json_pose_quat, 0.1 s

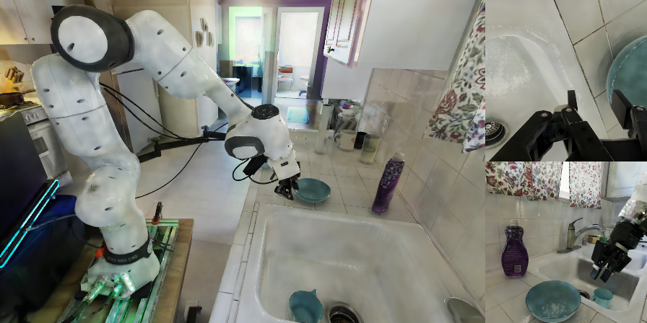R 509 156 89, 37 25 -90, 54 73 42, 41. Camera 307 -515 553, 3 89 -46, 100 -3 2
{"arm": {"position": [0.509, 0.156, 0.089], "rotation": [0.135, 0.320, 0.920, 0.184], "gripper": 0.041}}

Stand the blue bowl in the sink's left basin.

{"arm": {"position": [0.513, 0.161, 0.091], "rotation": [0.135, 0.325, 0.917, 0.190], "gripper": 0.042}}
